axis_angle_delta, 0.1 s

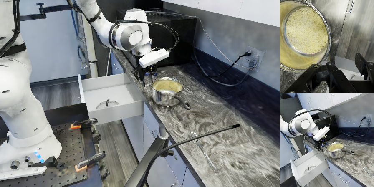R 509 161 139, 19 1 -98, -97 -14 -18, 43. Camera 180 -556 582, 32 78 -54, 93 -38 0

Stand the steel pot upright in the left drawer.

position: 1.5 -1.0 0.7; rotation: 0.31 0.02 0.95 3.7; gripper: 4.3
